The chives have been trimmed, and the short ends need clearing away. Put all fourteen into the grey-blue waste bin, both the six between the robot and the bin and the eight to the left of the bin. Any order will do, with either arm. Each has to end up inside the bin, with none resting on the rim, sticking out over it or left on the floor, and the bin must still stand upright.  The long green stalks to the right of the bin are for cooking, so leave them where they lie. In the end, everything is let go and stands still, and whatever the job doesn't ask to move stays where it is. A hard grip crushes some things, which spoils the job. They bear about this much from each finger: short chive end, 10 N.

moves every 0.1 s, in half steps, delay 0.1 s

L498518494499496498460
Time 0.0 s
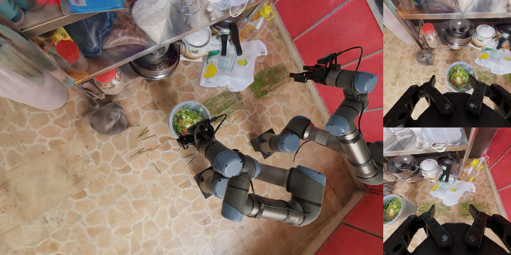C575 R685709344475586545588501547087 L548712269477587543587498549088

L498536488500492496460
L493570475500470483460
L491586469500450470460
L490594467499430462465
L491586469498426460471
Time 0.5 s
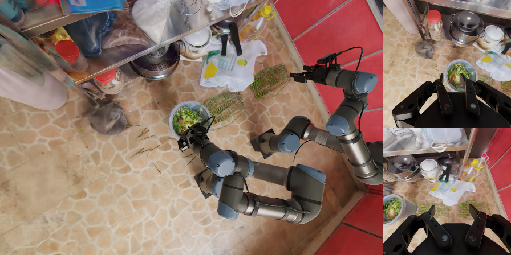C575 R685709344475586545588501547087 L547725264479590539574488567040

L493580470497424463486
L494578472495422463500
L494580472494420466500
L492582473493420469500
L492582471492420471500
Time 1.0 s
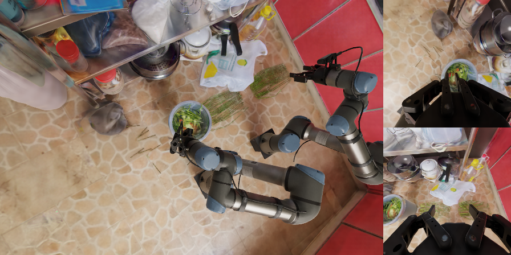C575 R685709344475586545588501547087 L546743258487596525517477596019

L493582470490420474500
L494580472489418476500
L494580472488418479500
L492580473487418481500
L493582470486418484500
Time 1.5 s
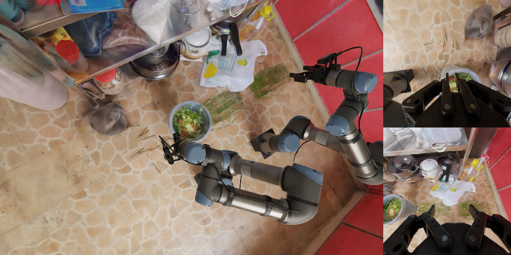C575 R685709344475586545588501547087 L544761251494599511452488587019

L493586470486428486500
L493586470488438490500
L493570475492464495500
L496550482495480498500
L497524491
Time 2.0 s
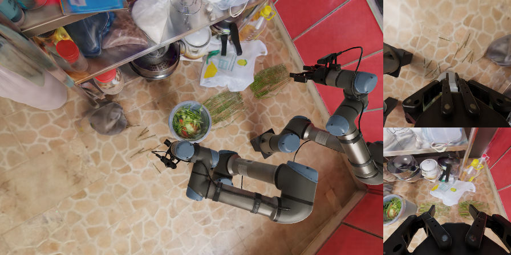C575 R685709344475586545588501547087 L542779245500600500417500556019

L499510496
hold
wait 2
L496516500500502500493
L491534499500502500493
L478576499500510500493
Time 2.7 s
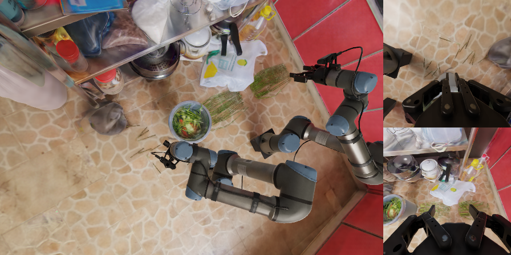C575 R685709344475586545588501547087 L542782245500600500416500555016

L468606499500518500500
L461632499500528500500
L459638498500532500500
L459640498500534500500
L459642498500532500500
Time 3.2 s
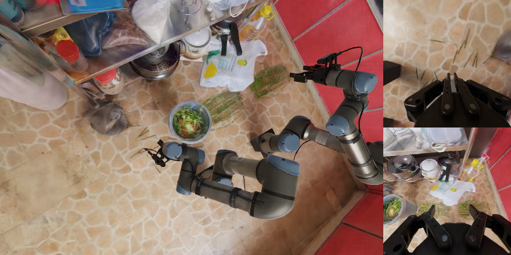C575 R685709344475586545588501547087 L533810244500600500429500571012

L460640500500532500500
L460640500499532498500
L463624499499526498500
L468606499500520500500
L478572499500510500500
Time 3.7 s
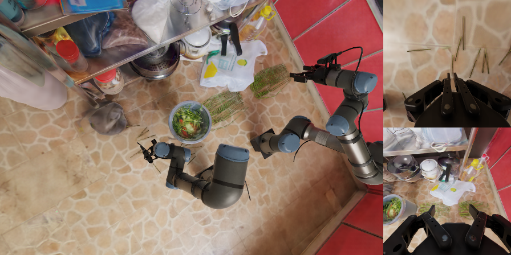C575 R685709344475586545588501547087 L524839244500600500446500584012

L485548499
L492520501
L497510499
hold
hold
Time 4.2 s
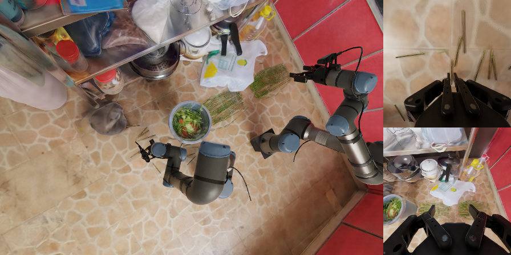C575 R685709344475586545588501547087 L522845244500600500448500585012

hold
hold
L500500500500500500509
L500500500500500500509
L500500500500500500509
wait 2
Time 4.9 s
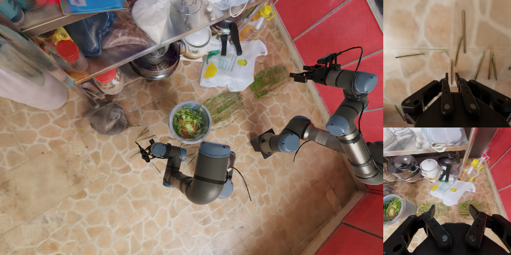C575 R685709344475586545588501547087 L522846244500600500448500585021

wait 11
L498512501500500500491
L496524501500500500491
L496528501500500500491
L499524503
L501516502
L501512502
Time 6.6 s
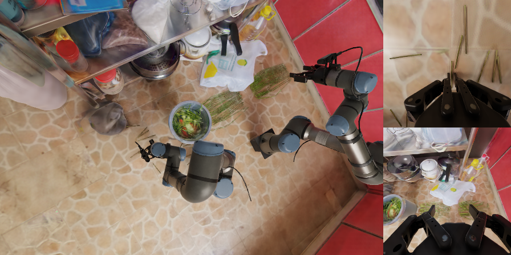C575 R685709344475586545588501547087 L522851244500600500448500585012

L498504501
hold
hold
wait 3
L500500500500500500509
L500500500500500500509
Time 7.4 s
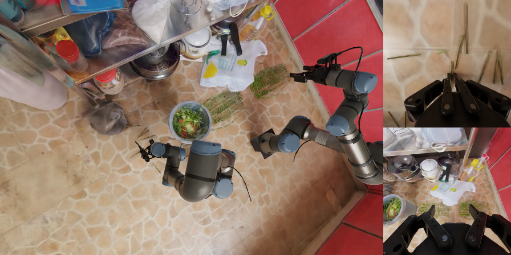C575 R685709344475586545588501547087 L522851244500600500448500585012

L500500500500500500509
hold
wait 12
L500500500500500500491
L500500500500500500491
L500500500500500500491
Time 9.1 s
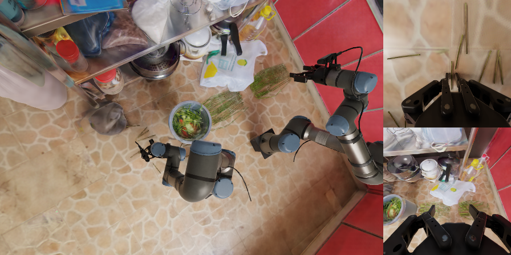C575 R685709344475586545588501547087 L522851244500600500448500585017

hold
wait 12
L500500500500500500509
L500500500500500500509
L500500500500500500509
hold
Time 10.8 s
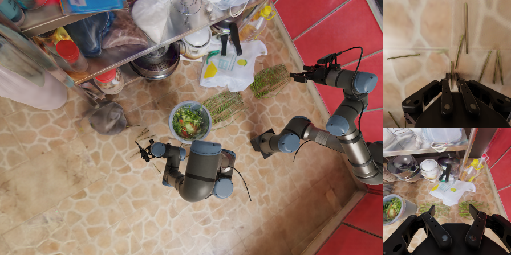C575 R685709344475586545588501547087 L522851244500600500448500585020

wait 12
L500500500500500500491
L500500500500500500491
L500500500500500500491
hold
hold
